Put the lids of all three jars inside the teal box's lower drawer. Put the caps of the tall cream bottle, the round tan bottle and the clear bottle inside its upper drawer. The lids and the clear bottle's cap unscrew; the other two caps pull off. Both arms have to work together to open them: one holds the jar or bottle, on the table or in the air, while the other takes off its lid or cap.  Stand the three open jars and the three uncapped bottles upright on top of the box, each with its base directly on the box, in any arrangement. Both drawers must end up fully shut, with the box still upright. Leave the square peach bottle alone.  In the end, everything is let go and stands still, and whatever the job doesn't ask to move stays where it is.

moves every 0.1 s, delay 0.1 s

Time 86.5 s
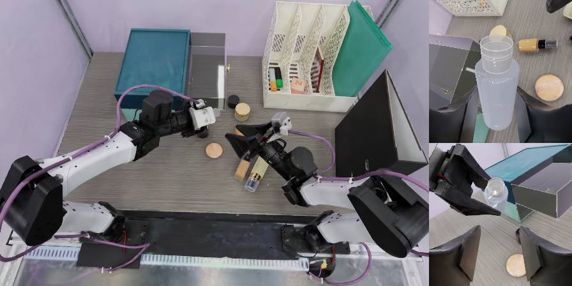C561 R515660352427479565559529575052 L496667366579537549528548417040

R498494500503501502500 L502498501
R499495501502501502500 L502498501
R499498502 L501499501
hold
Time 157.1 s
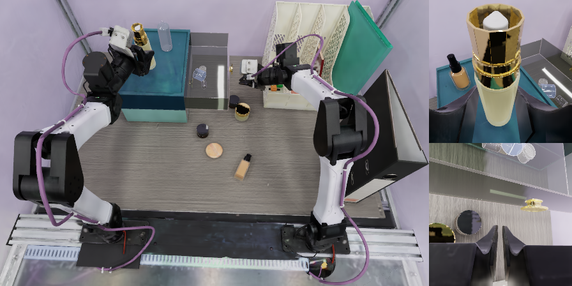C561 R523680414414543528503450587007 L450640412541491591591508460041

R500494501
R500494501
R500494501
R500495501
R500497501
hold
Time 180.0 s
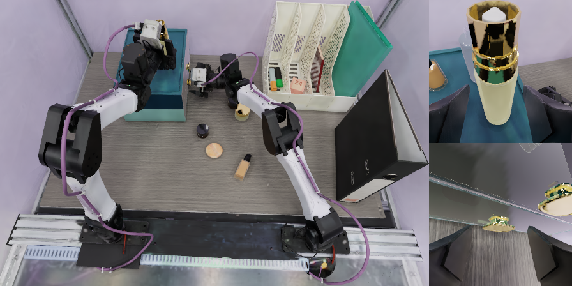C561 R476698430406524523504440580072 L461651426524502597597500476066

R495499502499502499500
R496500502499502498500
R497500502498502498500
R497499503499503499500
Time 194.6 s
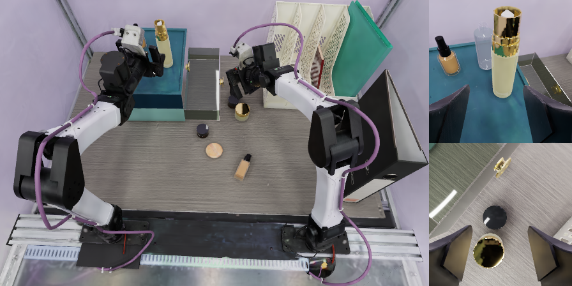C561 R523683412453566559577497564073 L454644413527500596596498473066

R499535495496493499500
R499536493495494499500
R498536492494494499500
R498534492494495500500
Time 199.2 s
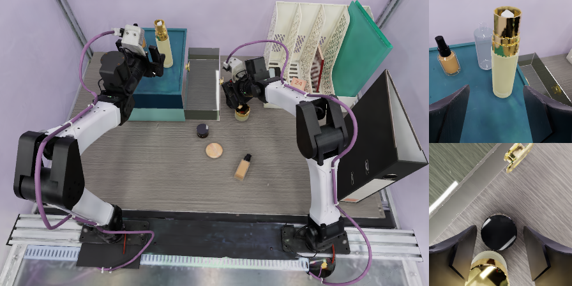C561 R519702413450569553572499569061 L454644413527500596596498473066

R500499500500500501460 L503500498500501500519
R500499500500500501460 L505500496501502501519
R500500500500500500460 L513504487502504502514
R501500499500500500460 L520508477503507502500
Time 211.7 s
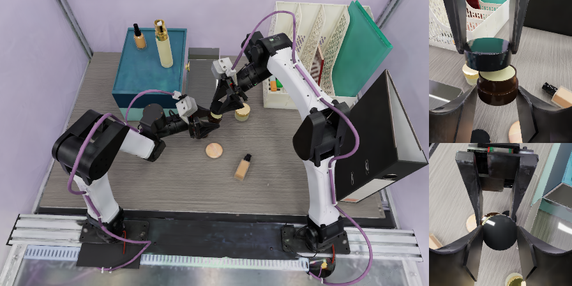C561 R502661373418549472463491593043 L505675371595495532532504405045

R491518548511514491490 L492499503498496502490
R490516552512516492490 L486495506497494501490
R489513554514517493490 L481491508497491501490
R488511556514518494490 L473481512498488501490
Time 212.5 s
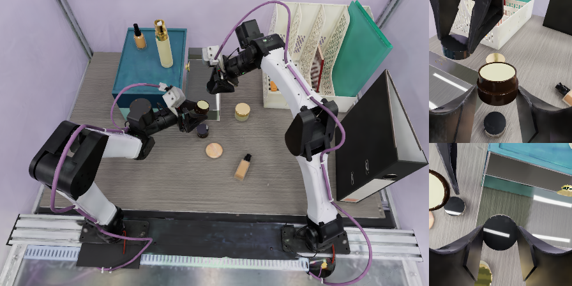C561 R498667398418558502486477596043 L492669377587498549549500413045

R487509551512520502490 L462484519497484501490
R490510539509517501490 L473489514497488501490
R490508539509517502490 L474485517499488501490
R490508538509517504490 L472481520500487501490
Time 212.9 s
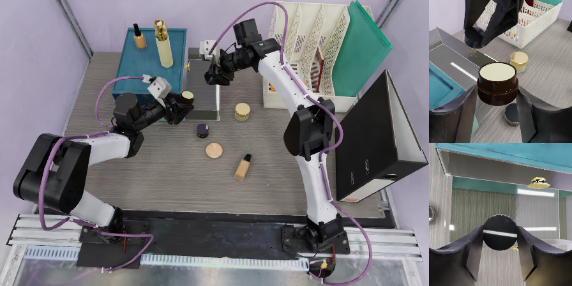C561 R496668409418555518500469595043 L481666382579502562562498422045

R489507542510519506490 L466475526501485500490
R491507535509516505490 L473472523503488500490
R492506529509516505490 L472470526505487500490
R492506524508515505490 L462467535507482501490
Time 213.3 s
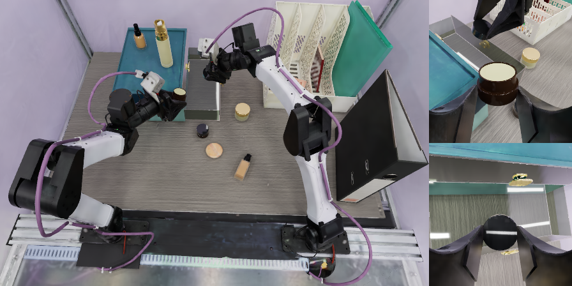C561 R494671417419550530512465593043 L475666385573507568568493427045

R492508520508516506490 L452464544508477501490
R493496517508514506490 L454464542509477501490
R493491516509512505490 L450465546509475502490
R493485514510510505490 L452471544507476503490
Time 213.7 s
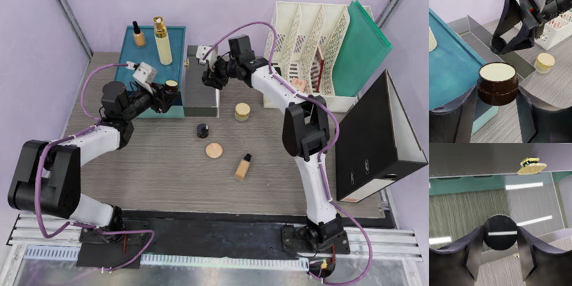C561 R493680419421550536521467592043 L466662392563507577577494437045

R493489512509509504490 L461479540504481502490
R495492509507508503490 L473486530503487502490
R494491510507507502490 L473490530502487502490
R492491512507506502490 L472490532502486502490
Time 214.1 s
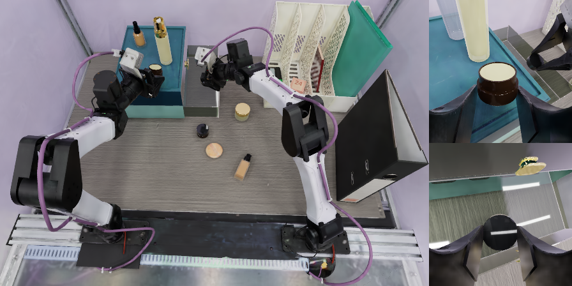C561 R491682420421547539525466591043 L455658403547506588588496453045

R492496513507506502490 L468487538502484502490
R493498512506506501490 L474486531503487502490
R491502513506506501490 L473488531502486502490
R491506513505506501490 L473489533502485502490
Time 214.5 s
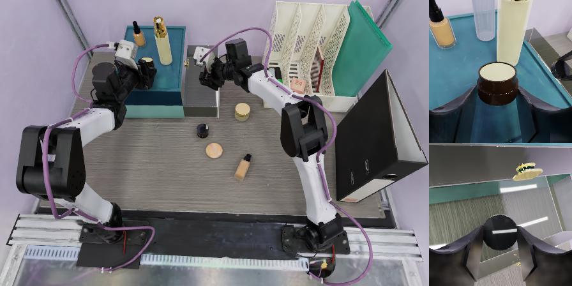C561 R490682421421546540525464590043 L447659412534508594594497466045

R489507515505506501490 L469488539503483502490
R488508516506506501490 L470492539503481502490
R486508518506506501490 L474494536503480502490
R485507518507505502490 L485501527504485502490
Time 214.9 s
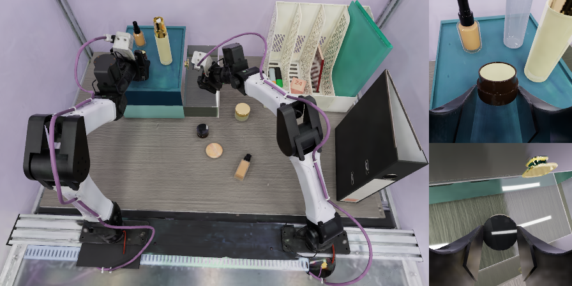C561 R488688422421547540525466591043 L439660422519510598598498481045

R485506518507505502490 L494505521504490502490
R487504517507506502490 L500507513505495501490
R488501516507506502490 L505503510506498501490
R489497515507506502490 L507500507505500501490
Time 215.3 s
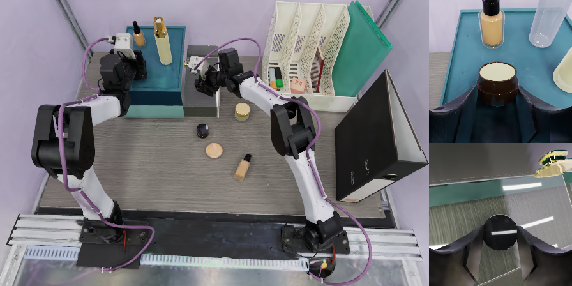C561 R485695423421548539525466591043 L434666426506512599600499494045

R490493515507506502490 L507503505503501501490
R492490514507506502490 L508503503
R494489513507506502490 L508503502
R495489512506505502515 L509503502
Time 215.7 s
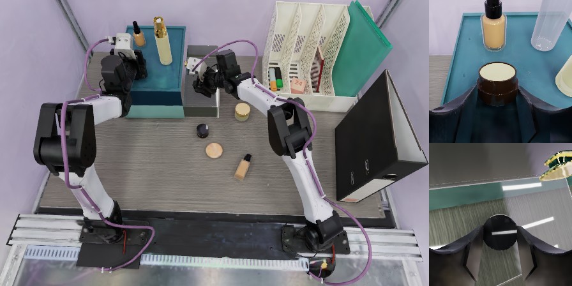C561 R484696424421547540525466591043 L434666427505509599600499495046

R496489512506505502515 L509503502
R496489511506505501514 L509503502501502501526
R497490510506505501500 L509503502501502501526
R503488506502507500500 L508501501501502500525
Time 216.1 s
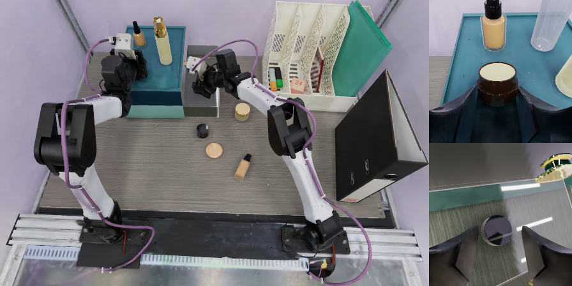C561 R483695425421546541526464590057 L435666428505509599600500495057

R510486501498507499500 L505500500
R519479494490511498500 L502499498
R527470488484514497500 L501497496
R531457485480517497500 L501495492
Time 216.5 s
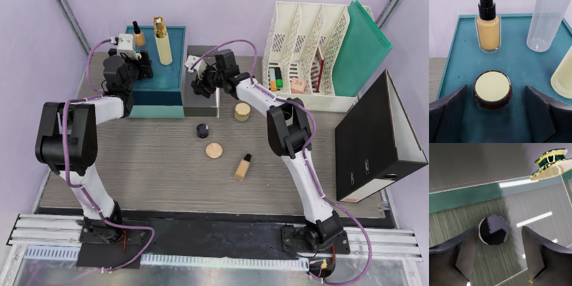C561 R485697425425549544531468589057 L436666428506508599600500494070

R531440485481519497500 L501494488
R527431486483521499500 L501492484
R528433484483522498500 L501490481
R526447475483524498516 L501489481
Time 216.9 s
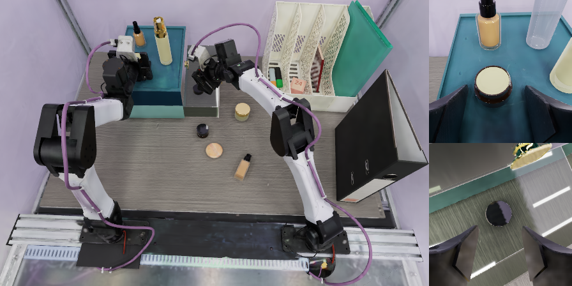C561 R489687422433559545544483588057 L436666426506508600600500494070

R523460468483524498516 L501487481499502499500
R522475457482525496512 L501485482
R518482448483524496500 L500484483
R515487453486519496500 L499484487
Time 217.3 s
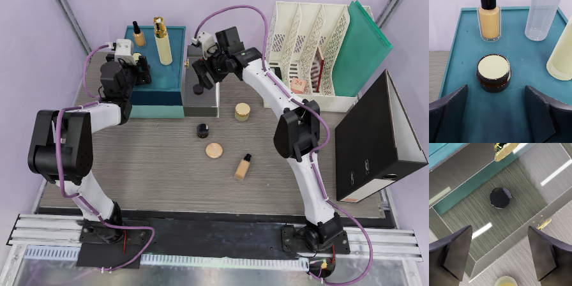C561 R494677415444566550563495578073 L435666421506510599600500494070

R514491454488519497500 L500483488
R515492456490521497500 L502483488500502499500
R516495461491520497500 L503484488
R512496460493521497500 L505482487501503498500
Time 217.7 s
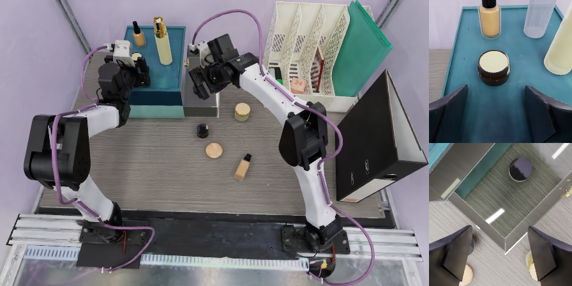C561 R494678401454575548574503567073 L435664418506510599600500494070

R509498459494521497500 L507482486501503498500
R510501461494520497500 L508484487501503498500
R507505463495521496500 L508484489501503498500
R507509465496522496500 L509483490501503498500
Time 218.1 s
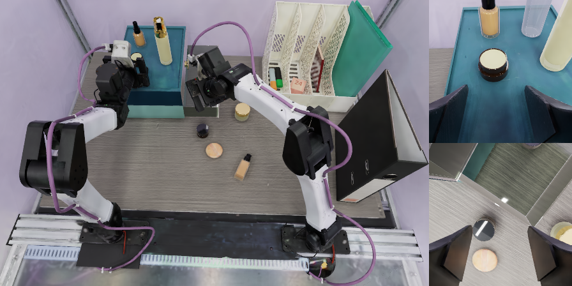C561 R493681389464580548584506554073 L436662415507510599600500493070

R509512467496521495500 L508485491501503498500
R508515472497520495500 L506487492501502498500
R508512481499519495500 L505488494501502498500
R509511488500518495500 L504489495
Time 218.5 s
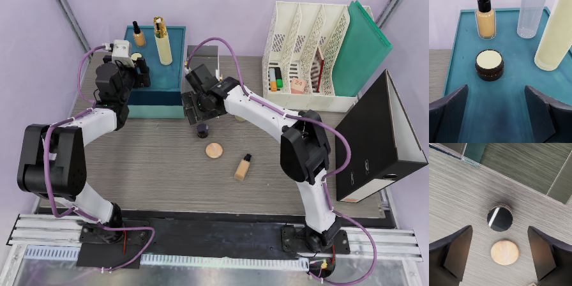C561 R490688380474584548592506540073 L437661414508510599600500492070

R512512491499515495500 L504489495
R513516494498512494500 L504488496502502498500
R514520496498509493500 L503489496502502498500
R514522496498507492500 L503492498
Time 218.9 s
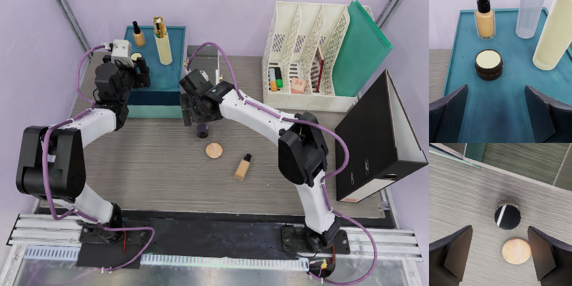C561 R488688378478583551595507529073 L437660413508510599600500492070

R513523496498505492500 L502498499
R511521496498504492500 L501502500
R511519497498504493500 L500503500
R512517498498503493500 L500502500
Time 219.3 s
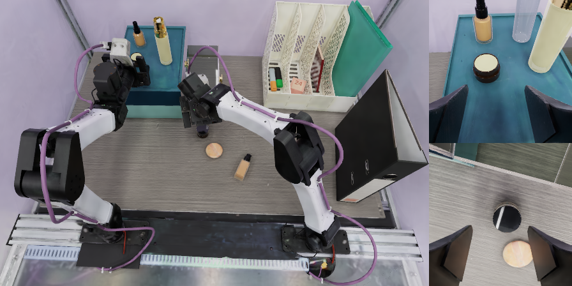C561 R488692378482584551597506525073 L438658413510509599599498490070

R512513498499503494500
R512508499500502494500
R512506499500502494500
R512506499500502494500
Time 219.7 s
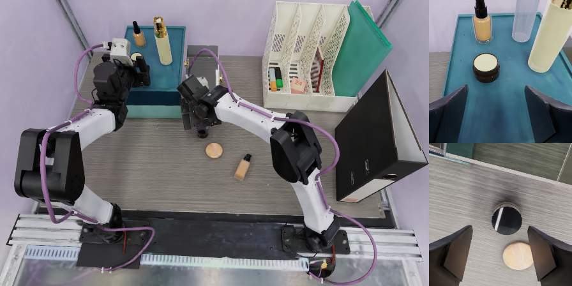C561 R488695378483585550597505524073 L438658413510509599599498490070

R511506498500502495500
R511506498500502495500
R511506498499502495500
R510506497499501495500
R508506496499501496500
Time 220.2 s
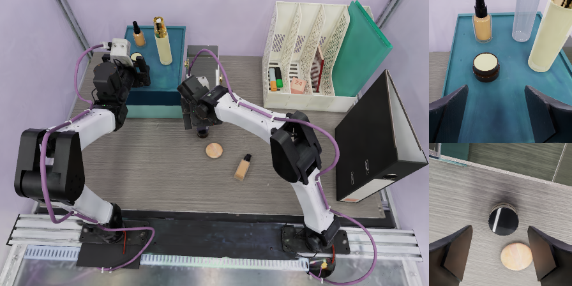C561 R490695378486585551597503522073 L438658412510509599599498490070

R505505497
R502504497
R500502498
hold
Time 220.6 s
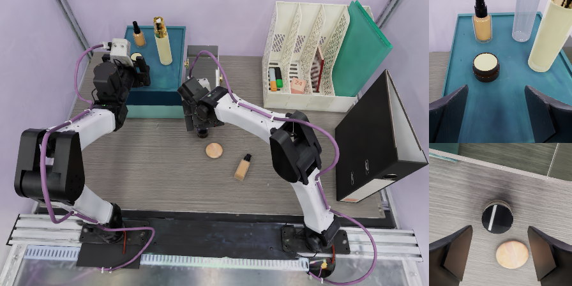C561 R492696378489586551598500521073 L438658412510509599599498490070

hold
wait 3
R498501502
R497502503500499502500
R497506504
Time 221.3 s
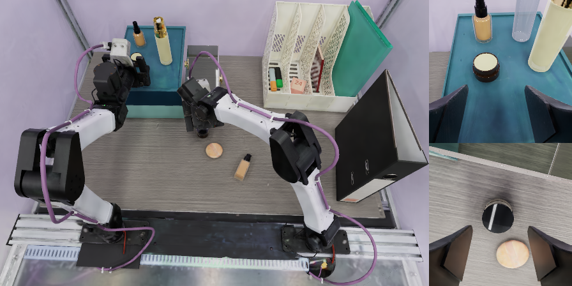C561 R491696377489586550598500522073 L438658412510509599599498490070

R496509506
R496510507
R496507506
R497507505
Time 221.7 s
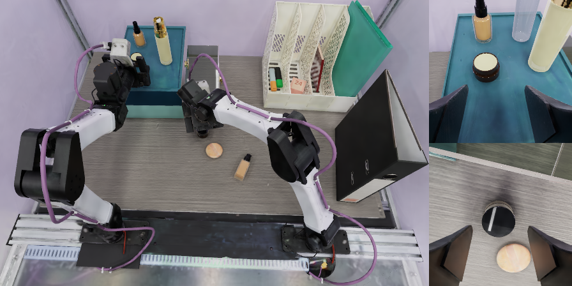C561 R491699378489586550598499522073 L438658412510509599599498490070

R497505505
R497506506500499502500
R497506506
R497505506
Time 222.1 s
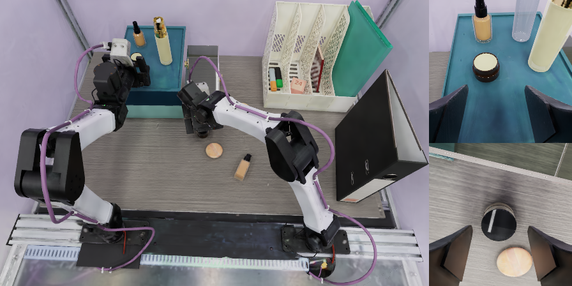C561 R491701378490586550598499522073 L438658412510509599599498490070

R497502505
R497499505
R498498505
R498498505
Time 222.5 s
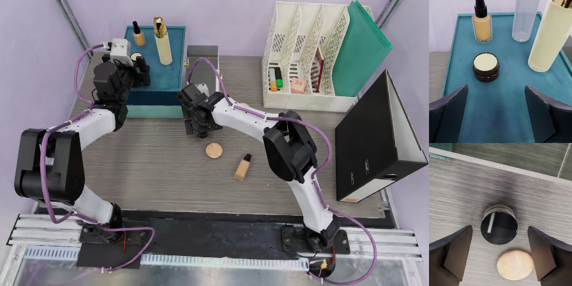C561 R491702378490586550598499522073 L438658412510509599599498490070

R498498505
R499498504
R499499503
R499499502
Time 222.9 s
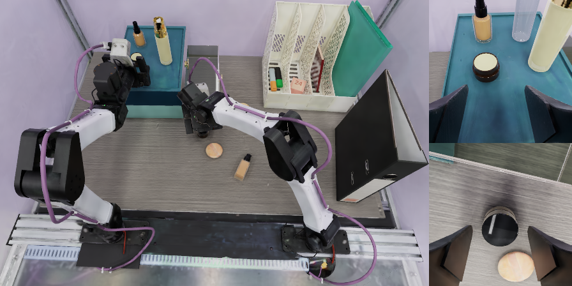C561 R490702379489586550598500521073 L438658412510509599599498490070

hold
hold
hold
hold
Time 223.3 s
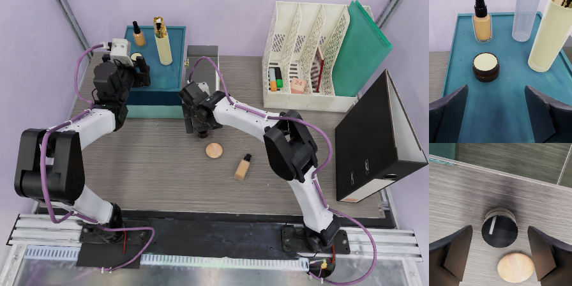C561 R490702379488586550598501522073 L438658413510509599599498490070

hold
R500499500500501499460 L501499497501500501515
R500499500500501499460 L502498493501501502515
R500499500500501499460 L506495479502503503511
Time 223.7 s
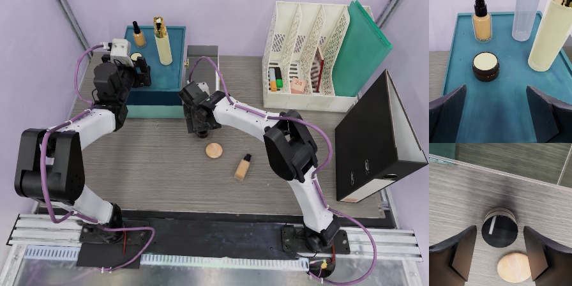C561 R490702379488586550597501522053 L438659412510510599599498490079

R500499500500501499460 L510489466504505505500
R500499500500501499460 L510480464506505505500
R500499500500501500460 L512472462508506505500
L513474462508506505500
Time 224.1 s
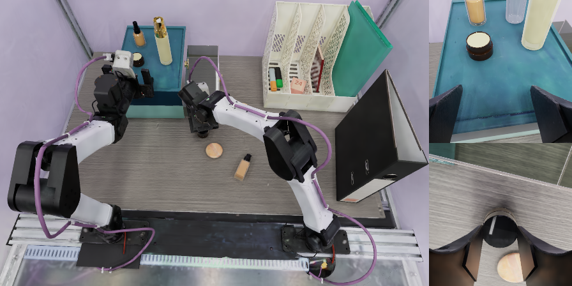C561 R490702379488586550597501522044 L440660403513510599599501487085

L515485458505506505500
L518490456504506505500
L519492457504505505500
L517495458503504505500
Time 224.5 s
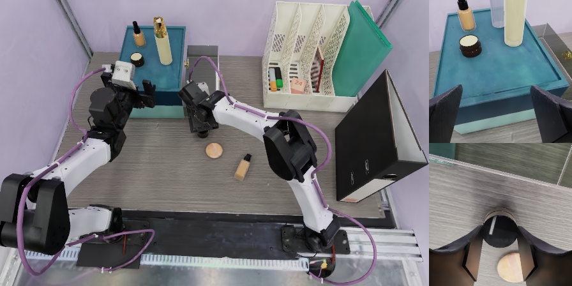C561 R490702379488586549597501522044 L445655390520504598598506480085

L517498459503503505500
L517500461503502505500
L516501463503501505500
R501498500 L518502466503500504500
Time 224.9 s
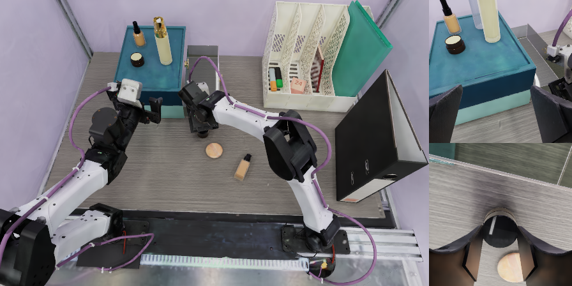C561 R490702379488586549598501522044 L453653377527498596596510473085

R501497499 L520502468504499503500
R502496498499500500490 L520503470504499503500
R502488497498500502490 L521504473504499502500
R502480496497500503490 L522500477506499500500
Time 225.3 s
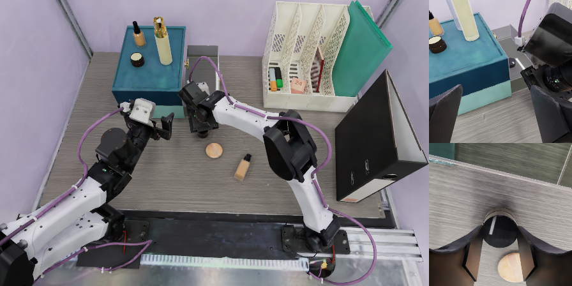C561 R490702379488586549598501522044 L463654365533496594594513467085

R502473495496500505490 L524497478508499498500
R502463494497500508490 L527498481508500497500
R501454495498501511490 L528498484508500496500
R500446494499501513490 L529500487507500496500
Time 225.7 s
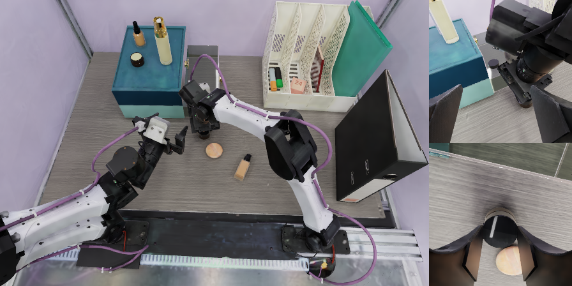C561 R492701377489588546598501521044 L474656356540490591591515462085

R498448495500501512490 L519496492506499495500
R501446490499500512490 L518497494505500496500
R504447485498500512490 L520499495505500496500
R509445480497500512490 L528507494504503498500
